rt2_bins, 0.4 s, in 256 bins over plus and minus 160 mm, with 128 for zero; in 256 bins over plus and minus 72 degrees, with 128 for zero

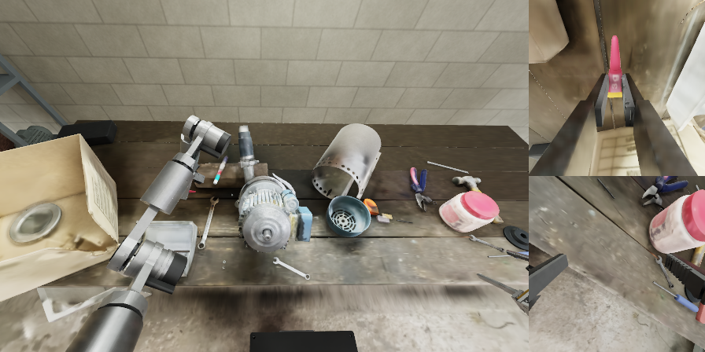R 315 -408 154, 57 -1 -82, 49 -80 36, 92. L 580 466 100, 4 34 -94, -100 6 -2, 12. Camera 204 208 701, 59 -2 -81, -1 -100 2

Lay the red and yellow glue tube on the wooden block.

0 128 128 128 128 128 128 0 128 127 183 127 127 109 255
